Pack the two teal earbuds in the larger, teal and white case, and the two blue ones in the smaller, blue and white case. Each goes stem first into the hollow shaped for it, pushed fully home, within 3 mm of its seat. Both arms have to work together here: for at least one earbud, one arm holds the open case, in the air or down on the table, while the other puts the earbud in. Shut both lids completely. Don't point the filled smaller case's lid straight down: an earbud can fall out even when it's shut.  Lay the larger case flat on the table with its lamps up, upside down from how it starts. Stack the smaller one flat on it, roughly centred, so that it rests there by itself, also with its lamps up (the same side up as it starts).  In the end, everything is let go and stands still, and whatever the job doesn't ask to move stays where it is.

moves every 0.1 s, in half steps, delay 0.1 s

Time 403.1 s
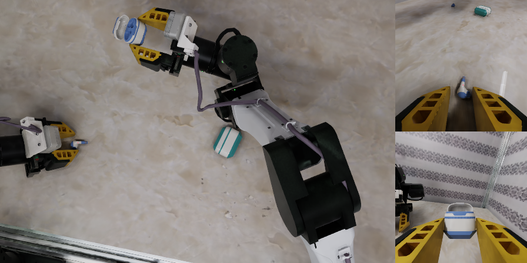C576 R473652332405484527529481594044 L439690290581554523527500404028

L500500500500500500494
L500500500500500500494
L500500500500500500494
L500500500500500500494
L500500500500500500494
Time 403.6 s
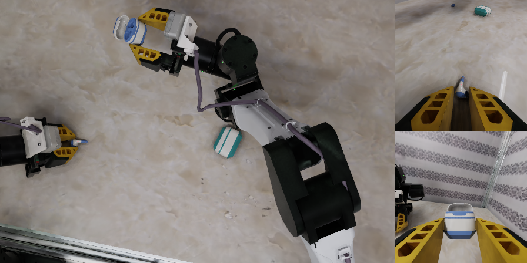C576 R473652332405484527529481594044 L439690290581554523527500404018

L500500500500500500494
L500500500500500500495
L500500500500500500495
L500500500500500500507
hold
